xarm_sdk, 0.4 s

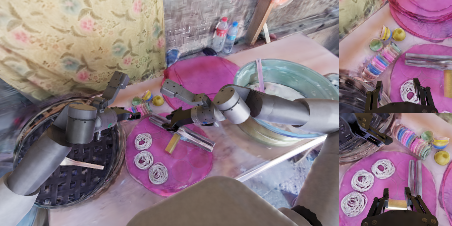R 400 -84 183, 49 49 -72, 70 -71 -1, 30. L 489 27 187, 50 -45 -74, -67 -74 0, 60. Camera 105 32 711, 51 -22 -83, -39 -92 0
right.set_servo_cartesian([399.8, -84.4, 182.9, -179.6, -43.6, 44.2])
right.set_gripper_position(354)
left.set_servo_cartesian([489.4, 26.6, 187.2, -179.9, -42.2, -42.5])
left.set_gripper_position(700)

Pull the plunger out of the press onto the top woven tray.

right.set_servo_cartesian([392.1, -133.4, 169.3, -179.3, -40.5, 41.1])
right.set_gripper_position(359)
left.set_servo_cartesian([457.6, -11.7, 161.6, -179.7, -41.4, -45.8])
left.set_gripper_position(695)
